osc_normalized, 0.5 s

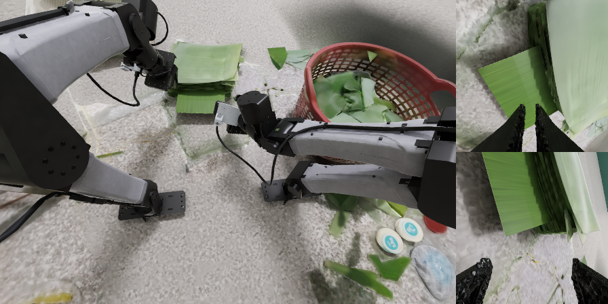R 278 -58 113, 82 26 -52, 58 -32 75, 74. L 363 134 164, 38 -19 -91, 83 -36 42, 13. Camera -64 24 561, 38 -9 -92, -12 -99 5

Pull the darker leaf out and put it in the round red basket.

[0.032, 0.179, -0.263, -0.184, -0.205, 0.279, -0.45, 0.097, -0.156, -0.205, -0.184, 0.050, 0.295, 0.91]
